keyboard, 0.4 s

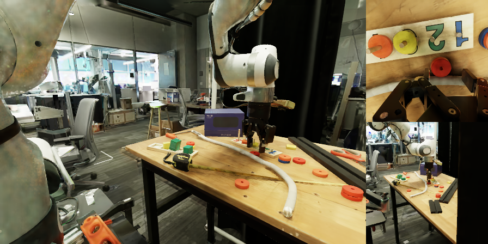R 260 235 625, -1 100 -1, 34 -1 -94, 54. Camera 267, 0 21 98, 100 2 0

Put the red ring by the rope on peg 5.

> f6 x1
